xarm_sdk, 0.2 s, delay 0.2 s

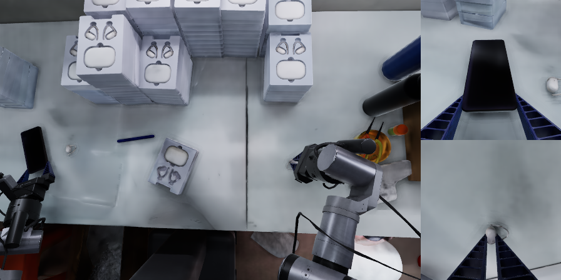R 355 -447 16, 5 13 -99, -91 42 1, 15. L 326 471 28, 81 30 -50, 34 -94 0, 78. Camera 328 -237 868, 12 9 -99, 2 -100 -9
right.set_servo_cartesian([354.6, -446.6, 15.7, 179.6, 7.8, -114.6])
right.set_gripper_position(121)
left.set_servo_cartesian([326.3, 471.1, 27.9, -179.6, -60.0, 19.5])
left.set_gripper_position(641)

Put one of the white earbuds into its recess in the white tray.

right.set_servo_cartesian([354.5, -446.7, 15.7, 179.6, 7.8, -114.6])
right.set_gripper_position(71)
left.set_servo_cartesian([324.4, 473.9, 13.0, -179.7, -61.6, 20.0])
left.set_gripper_position(311)
